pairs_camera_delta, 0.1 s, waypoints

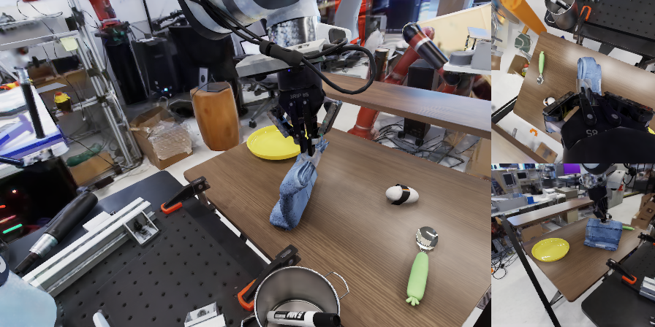R 114 -23 518, 16 96 24, -83 0 56, 9. Camera 411, -15 -83 -54

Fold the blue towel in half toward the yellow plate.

position x=+28 y=+12 z=-9 rotation rx=+8.5 ry=-9.4 rz=+11.4 grip=-9
